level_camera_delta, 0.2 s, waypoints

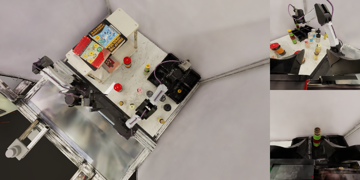R 373 835 309, 69 14 71, 72 -1 -69, 69. L -214 756 17, 100 -5 1, 1 -3 -100, 86. Camera 1024, -1 99 13, 100 1 0

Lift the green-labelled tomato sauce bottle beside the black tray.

R412460482491485506501 L496518503506500505501
